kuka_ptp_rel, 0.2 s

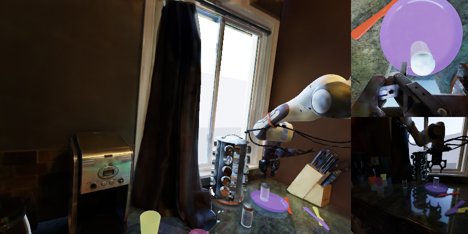R joints -18 28 -16 -97 9 124 -32, 565 -352 145, -1 -1 -100, 10 99 -1, 72. Camera 52 587 523, 86 -51 -9, -50 -86 8

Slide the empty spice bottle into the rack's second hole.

PTP_REL {A1 0.06, A2 0.03, A3 -0.06, A4 0.03, A5 0.11, A6 -0.01, A7 0.00}
GRIP(72.3)
